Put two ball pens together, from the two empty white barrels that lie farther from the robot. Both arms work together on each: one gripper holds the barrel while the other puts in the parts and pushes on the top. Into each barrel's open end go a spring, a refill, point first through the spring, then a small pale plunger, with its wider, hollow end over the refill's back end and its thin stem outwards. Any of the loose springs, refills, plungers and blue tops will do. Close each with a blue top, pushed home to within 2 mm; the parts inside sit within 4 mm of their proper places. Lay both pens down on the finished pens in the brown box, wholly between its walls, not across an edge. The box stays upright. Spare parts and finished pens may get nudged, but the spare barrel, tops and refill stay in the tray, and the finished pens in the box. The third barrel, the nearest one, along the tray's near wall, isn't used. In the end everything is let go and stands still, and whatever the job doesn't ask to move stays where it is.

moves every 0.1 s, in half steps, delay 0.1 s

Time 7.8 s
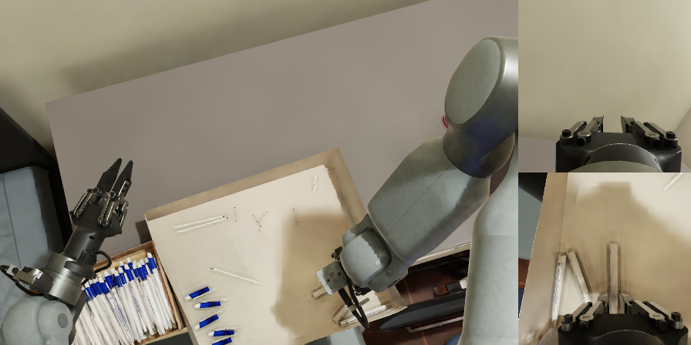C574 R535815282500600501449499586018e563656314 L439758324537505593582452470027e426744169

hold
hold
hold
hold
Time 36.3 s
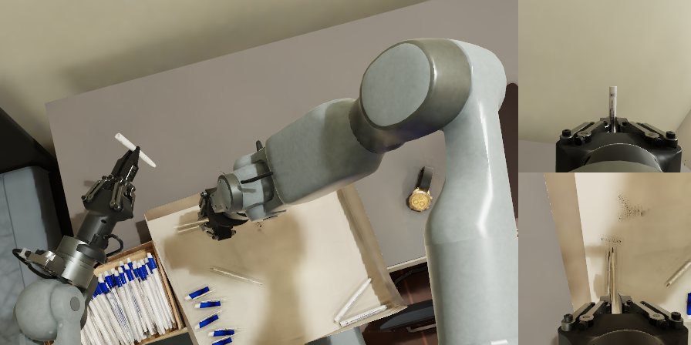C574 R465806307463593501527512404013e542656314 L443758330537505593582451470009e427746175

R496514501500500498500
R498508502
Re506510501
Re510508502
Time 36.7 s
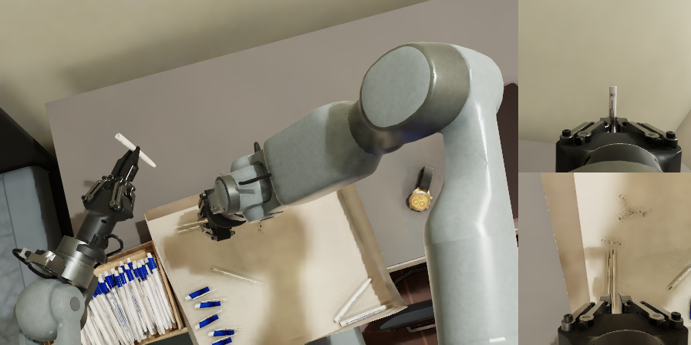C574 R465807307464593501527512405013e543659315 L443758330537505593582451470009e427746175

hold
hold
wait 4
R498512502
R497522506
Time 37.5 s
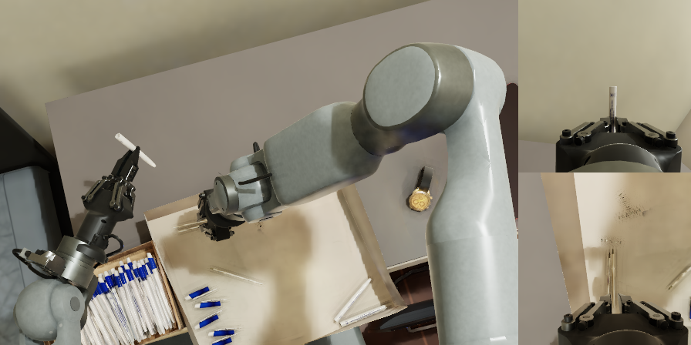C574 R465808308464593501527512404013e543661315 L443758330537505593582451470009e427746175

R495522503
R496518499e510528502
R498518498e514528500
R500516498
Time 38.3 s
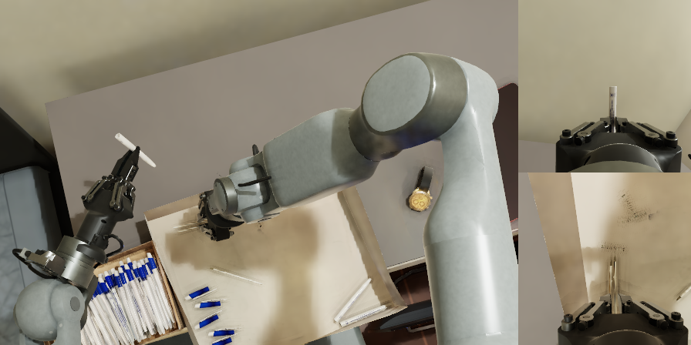C574 R464814308464593501527512404013e545667315 L443758330537505593582451470009e427746175

R499506496e514518500
R500504498
R504504499498500500487
R505506497498498500487
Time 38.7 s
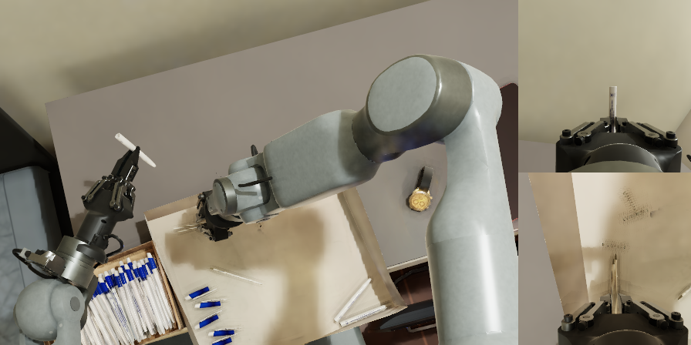C574 R464815308463593500527511404006e546669315 L443758330537505593582451470009e427746175

R502504500500500500494
R502504500
R502504498
R504504499
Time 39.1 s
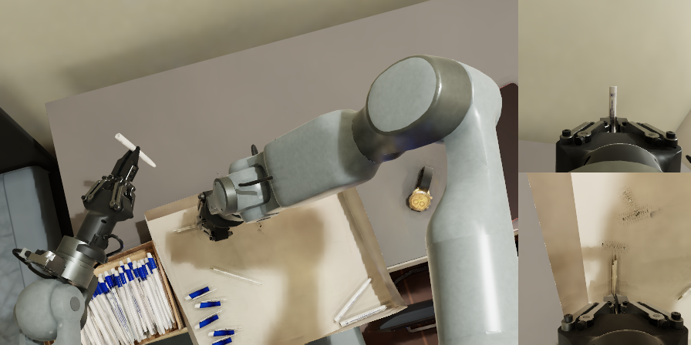C574 R464815308463593501527511404004e546668315 L443758330537505593582451470009e427746175

R504504499
R502504498
R502504498
R504502499
R504502499
R502504498
R502504498
R504502499
R502502498
R502502498
R504502499
R502474498
R502446498
R491410507495506515497
R483390513491510531497
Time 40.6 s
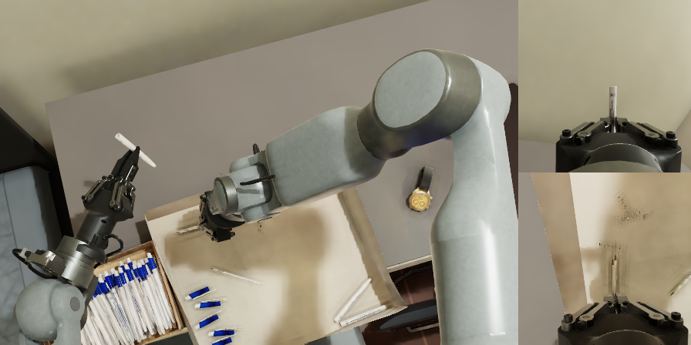C574 R464806307460592499526510404004e552664315 L443758330537505593582451470009e427746175

R489388518490514533497
R488386522490516533497
R480384523490516535497
R479388529492518533497
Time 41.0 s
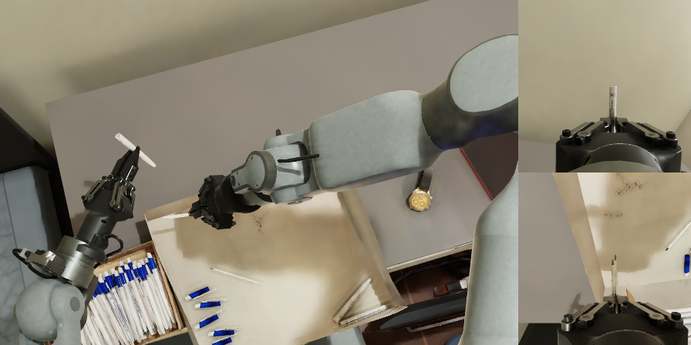C574 R461785310440580497514507401004e569657313 L443758330537505593582451470009e427746175

R476388530492518533497
R473388530494516534497
R470390535494518534497
R467392537494518534497
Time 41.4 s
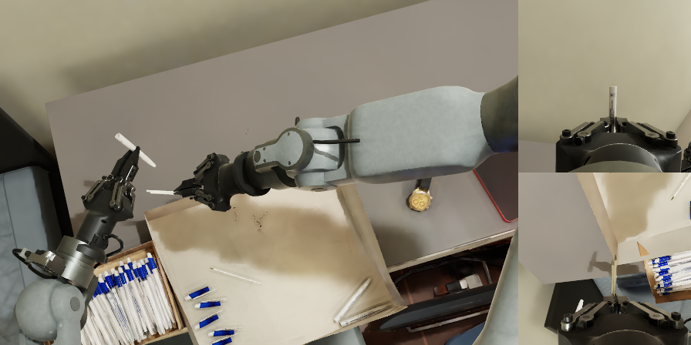C574 R456765315424564502500503400004e583655309 L443758330537505593582451470009e427746175

R465394541496518534497
R461394540498518534497
R456398541498518532497
R454404541497518532497
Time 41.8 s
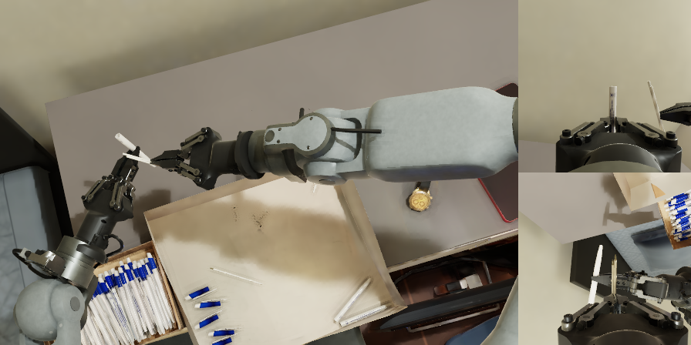C574 R448744323412545511487499401004e590657306 L443758330537505593582451470009e427746175

R446410543498518532497
R441418547498518532497
R443448537500512526497
R451478526501508518497
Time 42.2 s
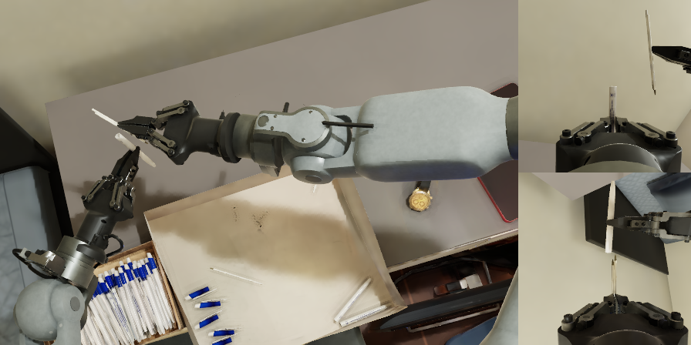C574 R437729333406526522475494403004e588661307 L443758330537505593582451470009e427746175

R460494519500508512497
R465494514498506510497
R477492506499502508497
R483498503
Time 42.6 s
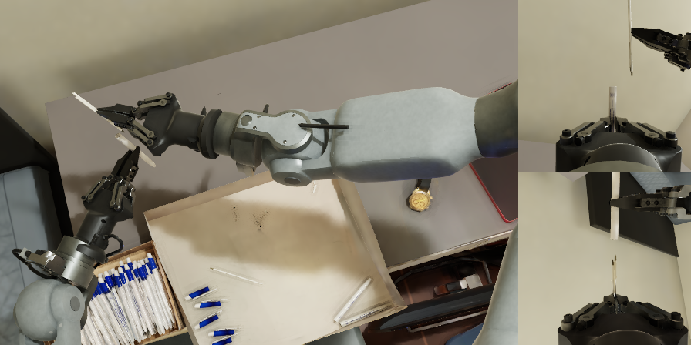C574 R431729336406520526471491405004e582665310 L443758330537505593582451470009e427746175

R485504504501502504497
R485504504
R488506500501500504497
R487502502e498528500
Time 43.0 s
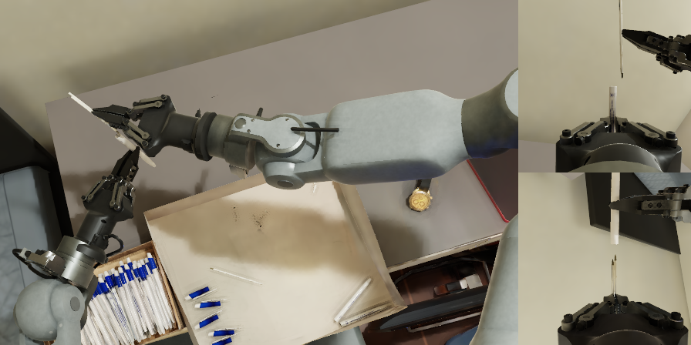C574 R429731336406518527471491405004e580668310 L443758330537505593582451470009e427746175

R487506504501502504497e498530498
R491502505
R496498501
R496490501
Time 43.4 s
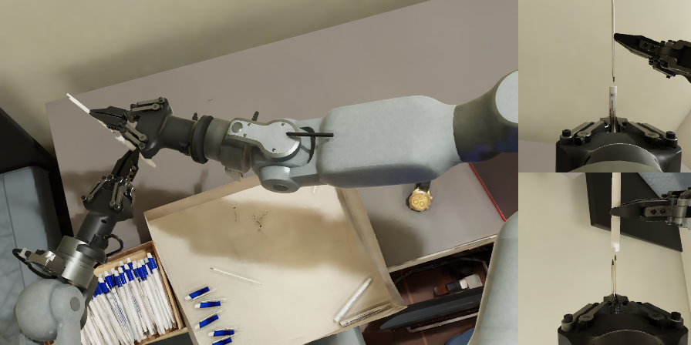C574 R428734337406517528470490405004e579672310 L443758330537505593582451470009e427746175

R495488503
R496490501
R496490501
R498492502
R498494500
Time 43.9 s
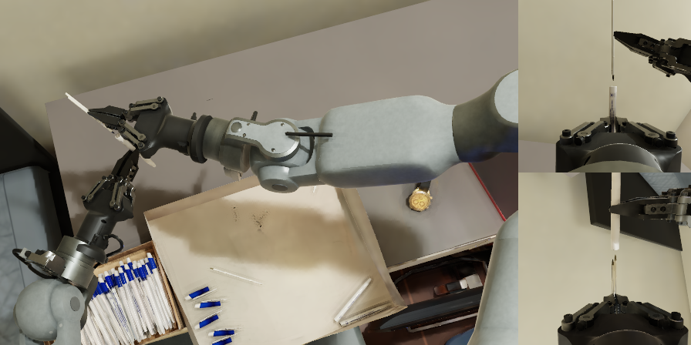C574 R428733337406516528470490405004e579672310 L443758330537505593582451470009e427746175

hold
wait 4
R505504497497502504497
R509508495497504506497
R511520494
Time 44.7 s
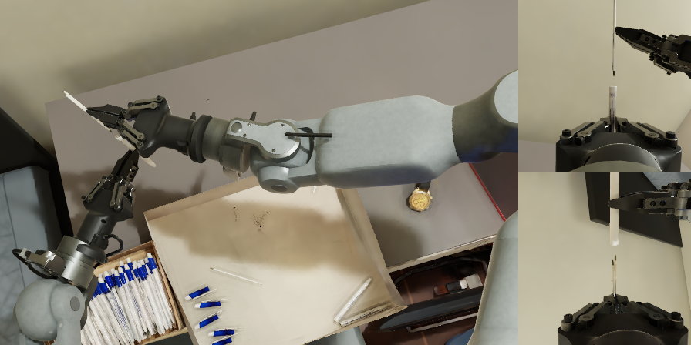C574 R428732336405514529469489406004e579673310 L443758330537505593582451470009e427746175

R511522494e514526492
R515528495e518532489
R519536495
R519540493
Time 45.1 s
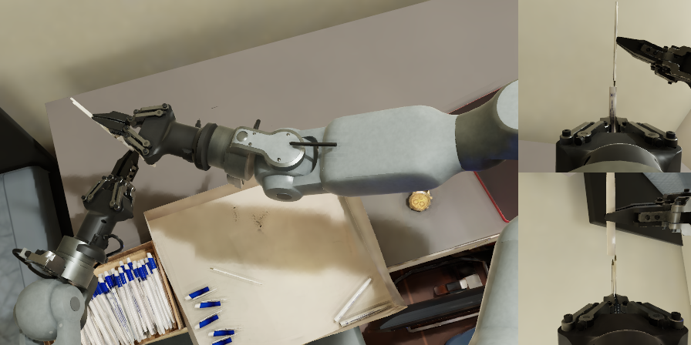C574 R430735335405513529469489406004e581677309 L443759330537505593582451470009e427746175

R521540496
R517532497e516528489
R516532499e518532487
R516530499
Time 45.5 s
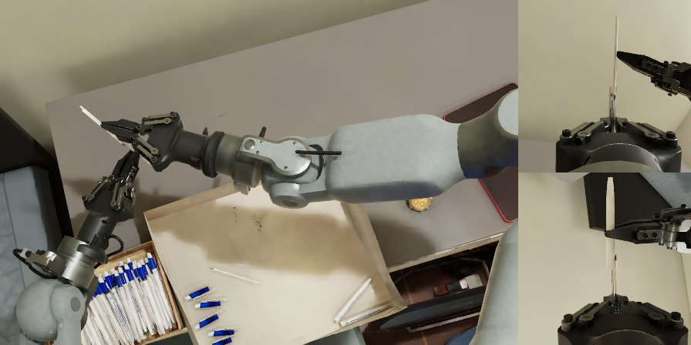C574 R432740334405513529469489405004e583681308 L443759330537506593582451470009e427746175

R514528500
R512526500
R514530498
R512532500498500498497e512528488
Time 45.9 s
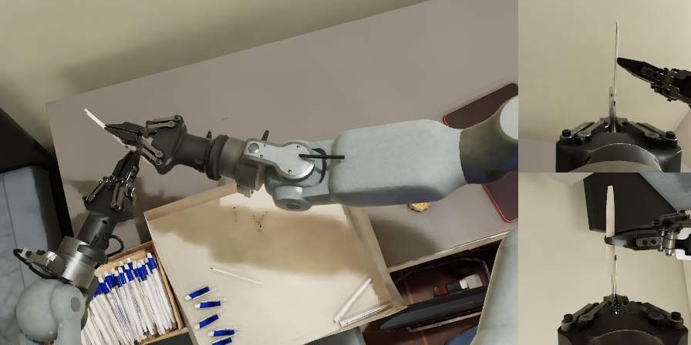C574 R433741333405511529469489405004e584684306 L444759330537506593582451470009e427746175

R510532500500500500497e513536486
R512532502 L498496502
R512530502 L500496502
R510530502497502493514 L500494502
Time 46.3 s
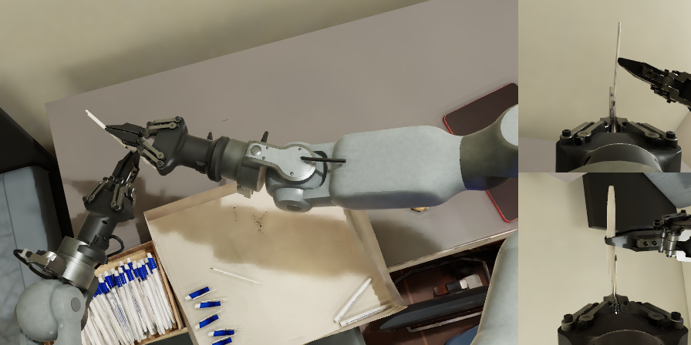C574 R433741333405509529470489405004e585687305 L443759330537506593582451470009e427746175

R510530502497502493509 L500494502
R510528500497502495505 L500496502
L505512497
R500496502 L505514495
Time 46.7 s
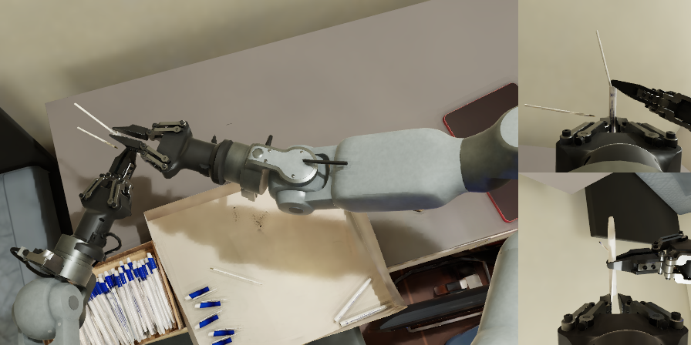C574 R434746333405512530469489406013e585688305 L442757331536504593582452470009e427746175

R500496502 L505512497
R500496502 L502508498
R500496502
hold
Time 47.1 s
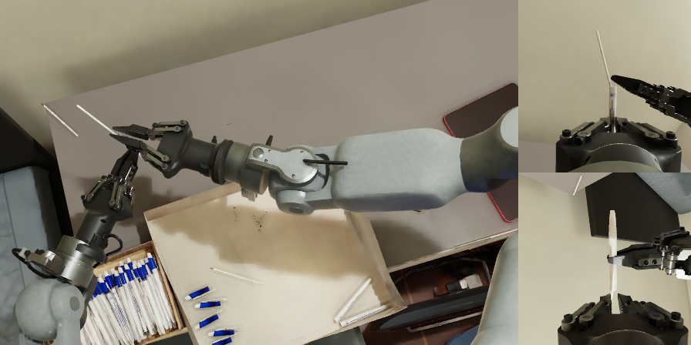C574 R434746333405512530469489406013e585687305 L443758330537505593582451470009e427746175

hold
hold
R485490505495498485500
R472482509487498469500
R461458514489498470500
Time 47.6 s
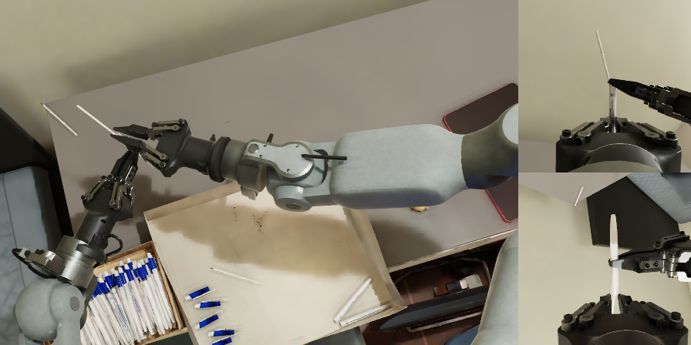C574 R433747335408526529467487407013e584683306 L443758330537505593582451470009e427746175

R458456511489496470500
R471468505495496483488
R482474501502498498488
R498502498500500500495
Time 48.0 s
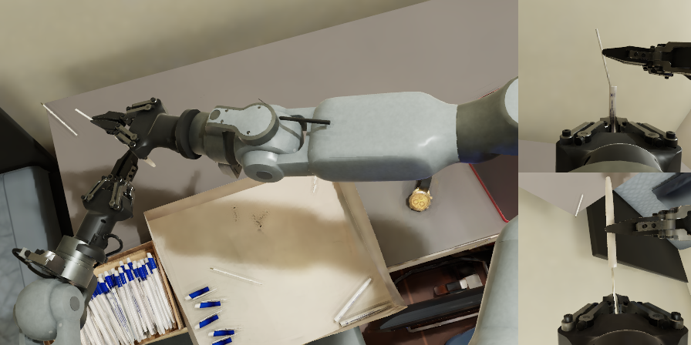C574 R427741336411538526467487407001e580675309 L443758330537505593582451470009e427746175

R501504496
R501504496
R501504496
R500504498
R500504498
R500504498
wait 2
R505494497506500513500
R507488495512500526500
R515494495511502530500
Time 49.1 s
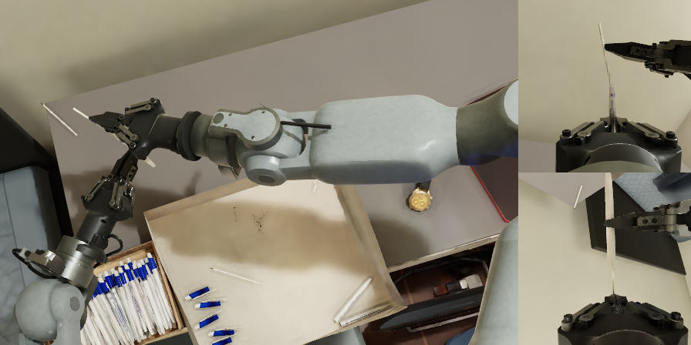C574 R427738336408528527468488406001e581678309 L443758330537505593582451470009e427746175

R515494496511502530500
R515510496507502516500
R515526496
R513520498
